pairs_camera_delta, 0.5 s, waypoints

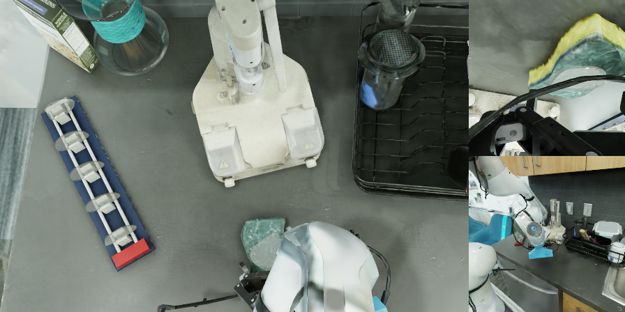R 51 144 840, -31 -27 91, -81 58 -10, 87. Camera 888, -10 -31 -95

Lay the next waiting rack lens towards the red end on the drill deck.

position x=-45 y=-29 z=-39 rotation rx=-9.3 ry=-3.8 rz=+17.5 grip=+1
